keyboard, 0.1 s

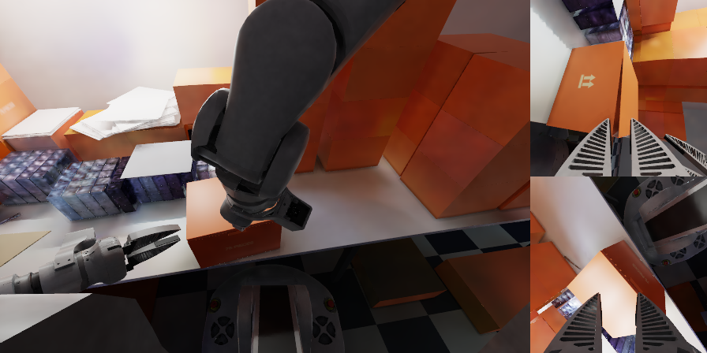R -41 408 299, -9 89 44, -44 36 -82, 58. L -239 491 290, 72 32 61, 24 -95 21, 31. Base. Head 0 44. Camera 682, 0 70 72, 100 1 0

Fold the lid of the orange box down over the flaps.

R> a2 f4 s5 i1 q3 l1 L> x1
